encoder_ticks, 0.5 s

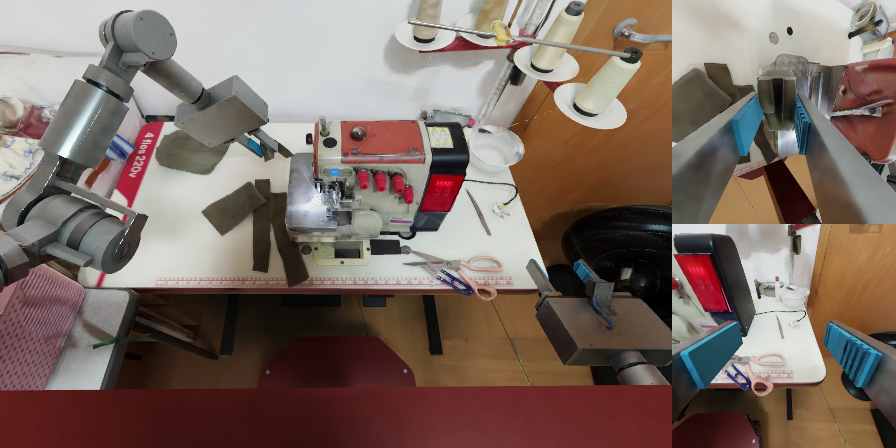R joints 47 -95 81 122 -33 -14 -154, 264 -387 184, 92 -1 -39, -1 -100 -1, 74. L joints -141 -99 112 -59 -33 89 -29, 539 147 195, 15 -46 -88, -3 -89 46, 27. Torso joints 194. Base. Head 0 60. Camera 61 -1 709, 49 0 -87, -1 -100 0
2584,970,2964,3438,1670,1888,292,74,441,926,3321,1372,1672,3061,1722,27,194,0,0,2048,2048,2730

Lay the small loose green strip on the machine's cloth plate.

2584,970,2964,3438,1670,1888,292,74,570,917,3404,1228,1696,3015,1612,0,194,0,0,2047,2048,2729
